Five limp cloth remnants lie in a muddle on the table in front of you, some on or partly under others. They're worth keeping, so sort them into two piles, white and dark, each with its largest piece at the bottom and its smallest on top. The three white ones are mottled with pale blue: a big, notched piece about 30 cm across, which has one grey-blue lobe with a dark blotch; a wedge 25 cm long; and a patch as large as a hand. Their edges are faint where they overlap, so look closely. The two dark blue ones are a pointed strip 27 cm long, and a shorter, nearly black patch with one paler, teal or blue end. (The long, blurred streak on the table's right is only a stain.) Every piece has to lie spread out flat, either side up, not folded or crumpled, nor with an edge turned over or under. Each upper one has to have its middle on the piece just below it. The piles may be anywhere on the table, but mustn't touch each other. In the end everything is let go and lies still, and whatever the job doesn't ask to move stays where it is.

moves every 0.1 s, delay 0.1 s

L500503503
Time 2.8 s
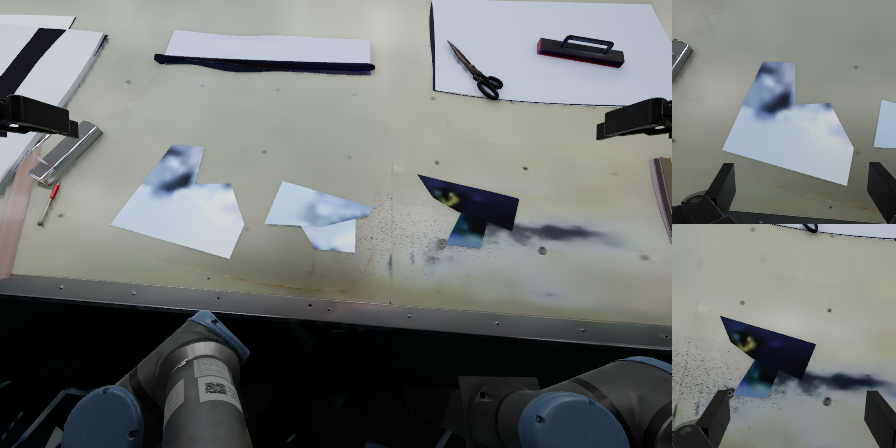C564 R602590322503588547600497499088 L405588324499588548600502498088

L500512513497501498500
L502526527494503497500
L508543542490505495500
L517558553489506496500
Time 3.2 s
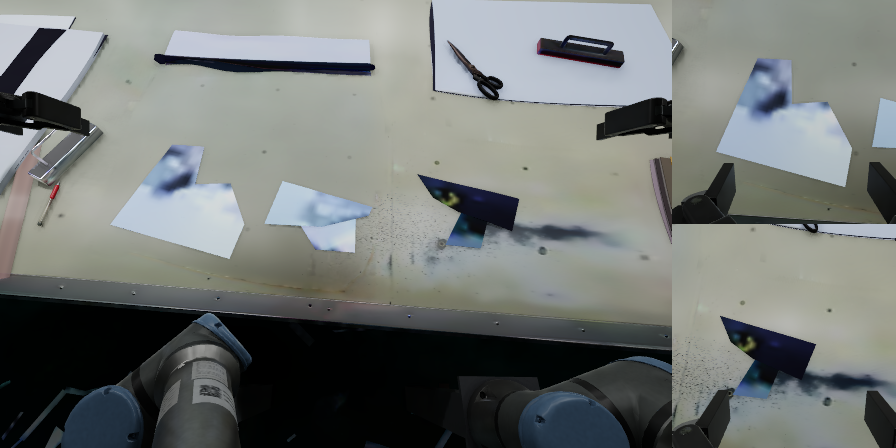C564 R602590322503588547600497499088 L405594330502590544600500496088

L531576560486507496500
L546591561485508497500
L562603556483508499500
L575611546483508501500
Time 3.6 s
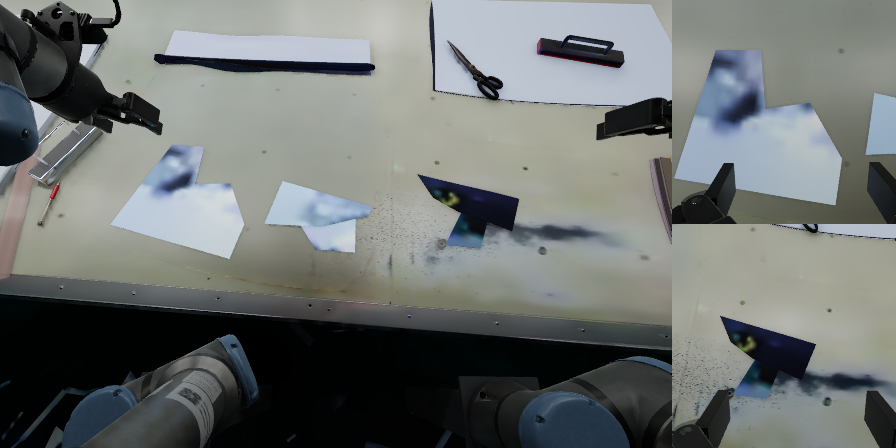C564 R602590322503588547600497499088 L418621351509596527599494488088

L583614532484508504500
L585613516486508505500
L580604502489508506500
L569589492491507506500
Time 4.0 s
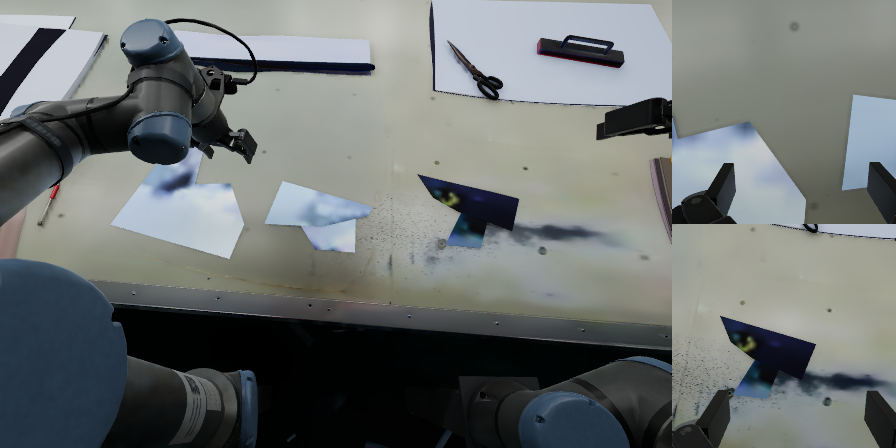C564 R602590322503588547600497499088 L447662361506600508598496479088

L553569489493505506500
L533544490496503504500
L515520495
L504504499
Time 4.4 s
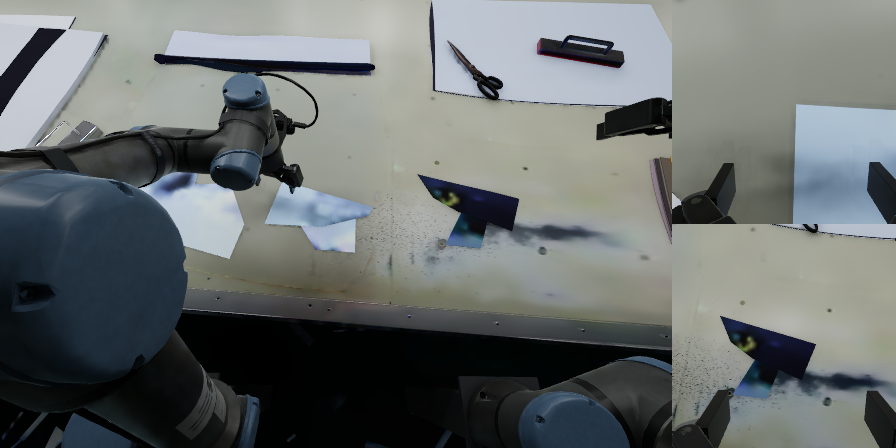C564 R602590322503588547600497499088 L464684358500600500596500473088

hold
hold
hold
L500501499500500500460
L499501498499500500460
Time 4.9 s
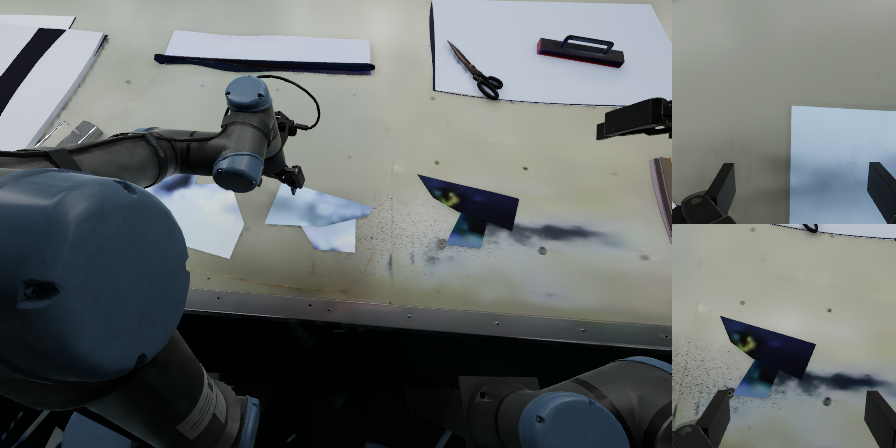C564 R602590322503588547600497499088 L465685358500600500596500473088

L499502498499500500460
L498502497499500500461
L498501499500500500476
L498501498500501500485
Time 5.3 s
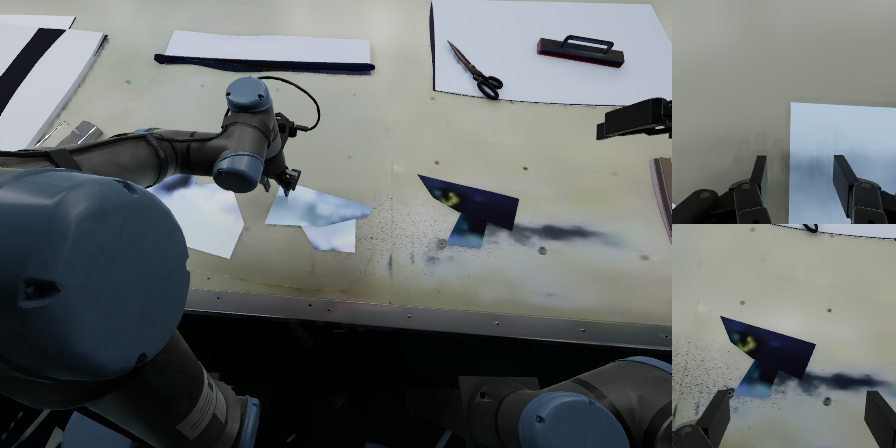C564 R602590322503588547600497499088 L465685357500600499596500473042

L498500499
L498501498
L498500499
L498500499
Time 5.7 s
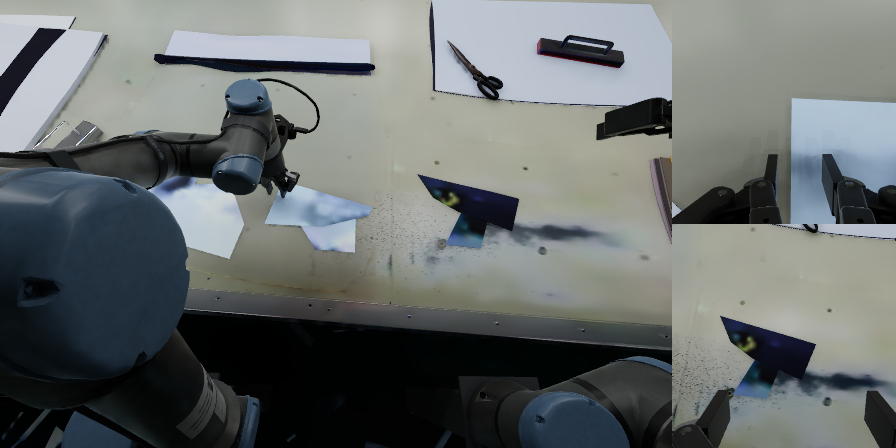C564 R602590322503588547600497499088 L464686356500600499596500472032

L498500500
L499501500
L499502500
hold
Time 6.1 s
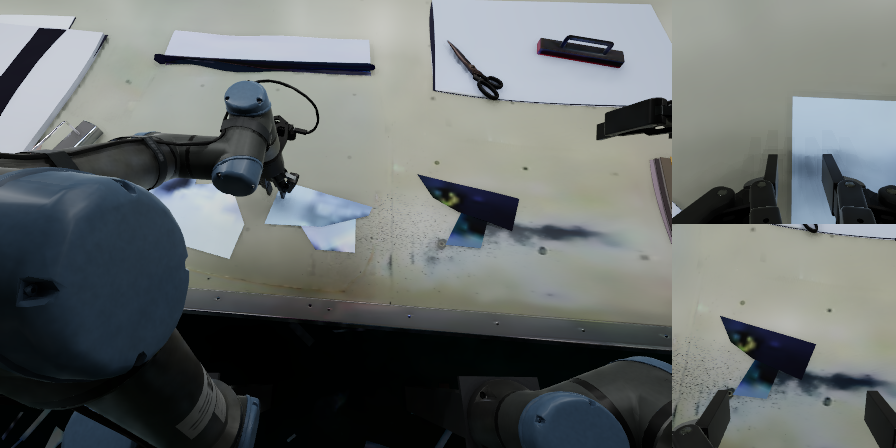C564 R602590322503588547600497499088 L464686356500600499596500472032

L499503500
L499503500
L499503500
L499502500
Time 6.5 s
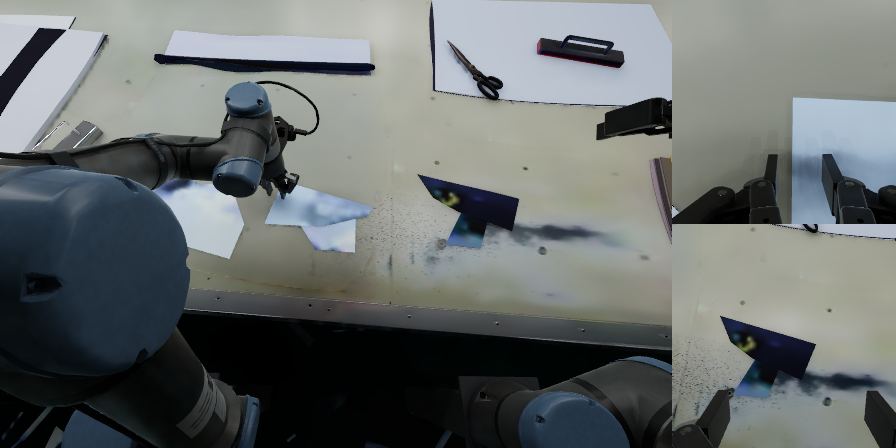C564 R602590322503588547600497499088 L464687356500600499596500472032

L499502500
L499502500
L499502500
L500502500
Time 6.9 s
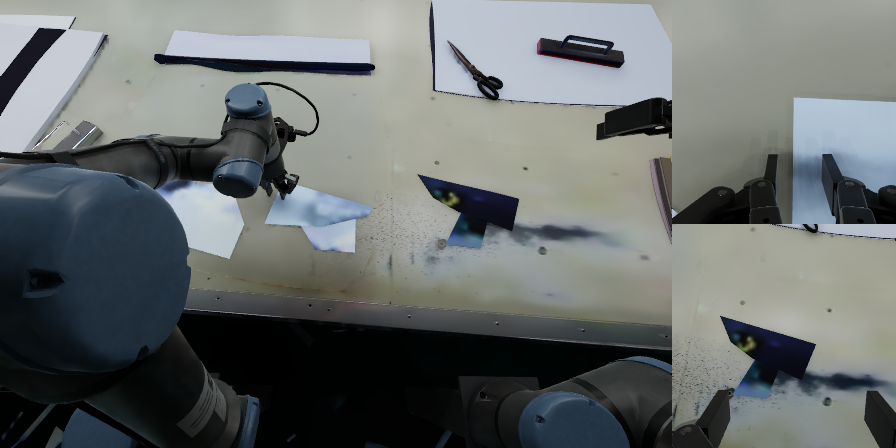C564 R602590322503588547600497499088 L464688356500600499596500472032

L500502500
L500502500
L500502500
L500503500
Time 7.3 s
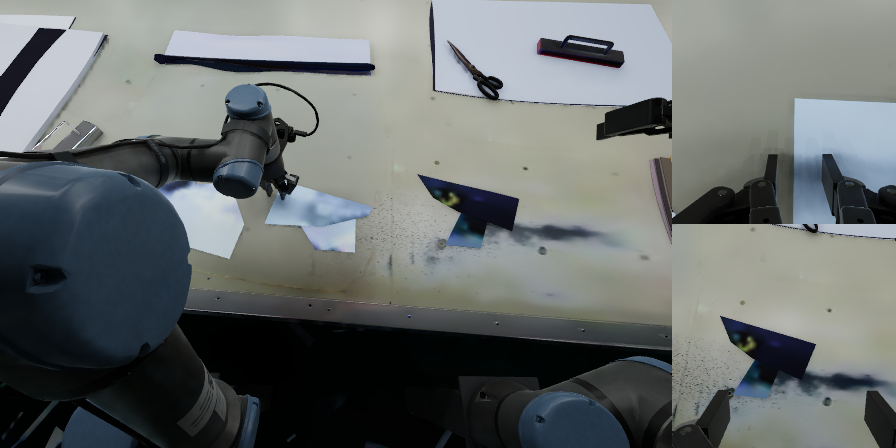C564 R602590322503588547600497499088 L464688356500600499596500472032

L500502500
L500502500
L500502500
L500502500
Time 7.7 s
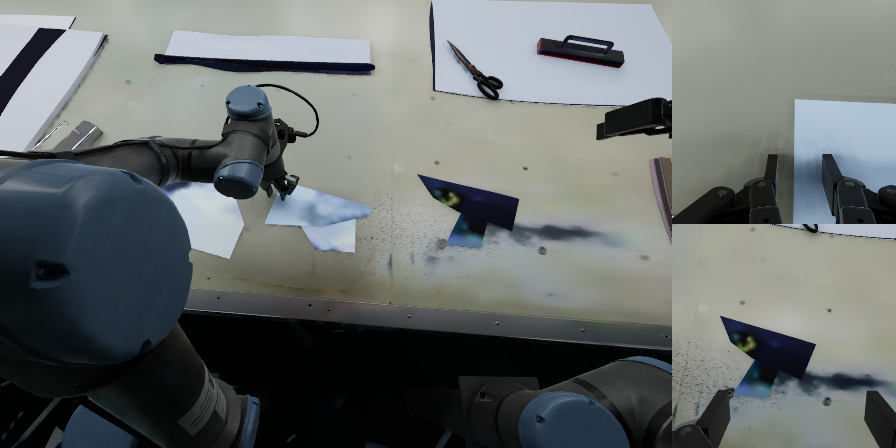C564 R602590322503588547600497499088 L464689356500600499596500472032

L500502499
L500502499
L500502500
L500502500
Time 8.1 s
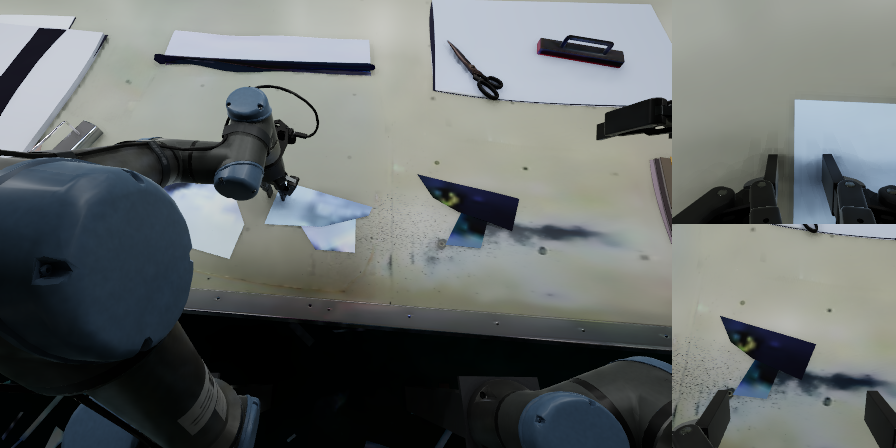C564 R602590322503588547600497499088 L464690356500600499596500472032

L500500500
hold
L500499499
L500498500
L500497500
L500497501
L500498501500500500468
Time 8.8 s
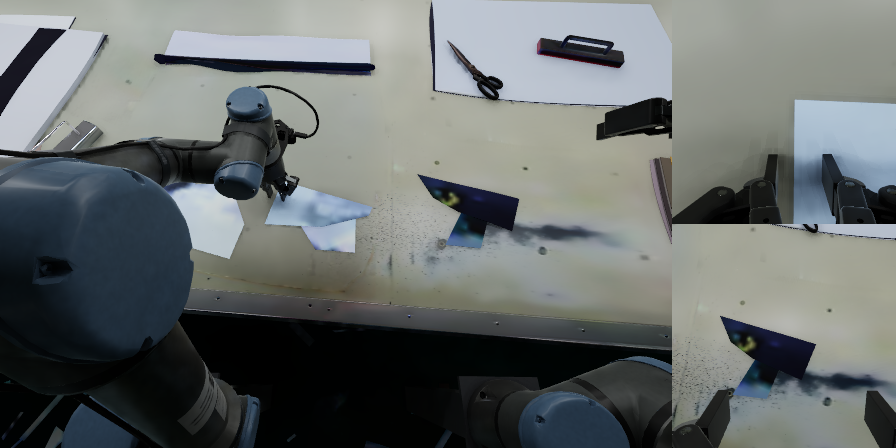C564 R602590322503588547600497499088 L464690356500600499596500472032

L500498501501500500468
L500498501501500500469
L500499501500500500484
L500500500500500500492
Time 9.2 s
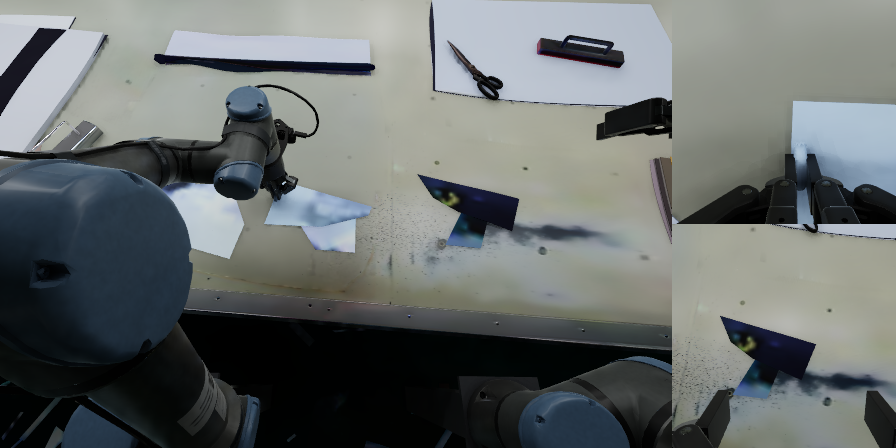C564 R602590322503588547600497499088 L464689356500600500596500472009

L500500500500500500492
L500501499500500500492
hold
hold
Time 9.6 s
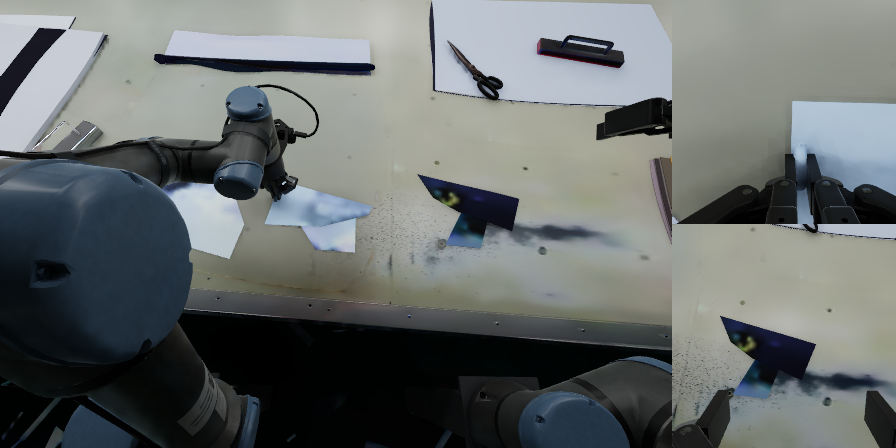C564 R602590322503588547600497499088 L464689356500600499596500472009

hold
hold
L495488502
L490476503
L484466505
